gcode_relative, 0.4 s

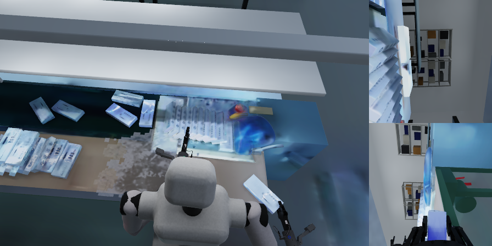R 162 -504 29, 98 19 -5, -5 -4 -100, 29. L 476 43 213, 99 -12 0, 0 1 100, 69. Camera -182 27 1341, 54 3 -84, 8 -100 2

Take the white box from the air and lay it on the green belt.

T1 G91 G1 X15.0 Y18.0 Z61.2 A0.1 B-0.1 C0.6 S0.0
T2 G91 G1 X0.0 Y0.0 Z0.0 A0.0 B0.0 C0.0 S70.3
